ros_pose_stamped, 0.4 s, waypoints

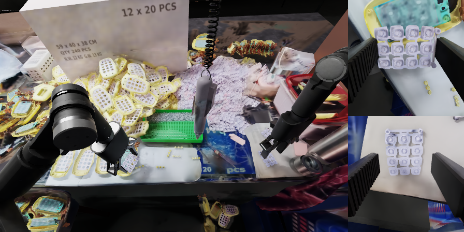R 495 -350 45, -13 -5 -99, 32 -95 0, 54. L 446 149 55, 1 -4 -100, 92 -38 3, 59. Camera 262 -34 597, 57 5 -82, 4 -100 -4
right_pose: {position: {x: 0.4953, y: -0.3497, z: 0.0454}, orientation: {x: 0.984, y: 0.163, z: -0.066, w: 0.013}}
right_gripper: {position: 0.0538}
left_pose: {position: {x: 0.4460, y: 0.1490, z: 0.0547}, orientation: {x: 0.831, y: 0.556, z: -0.008, w: 0.021}}
left_gripper: {position: 0.0589}

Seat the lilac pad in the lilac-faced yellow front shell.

right_pose: {position: {x: 0.4953, y: -0.3502, z: 0.0447}, orientation: {x: 0.985, y: 0.158, z: -0.064, w: 0.014}}
right_gripper: {position: 0.0563}
left_pose: {position: {x: 0.4739, y: 0.2582, z: 0.0327}, orientation: {x: 0.709, y: 0.704, z: 0.017, w: 0.013}}
left_gripper: {position: 0.0544}
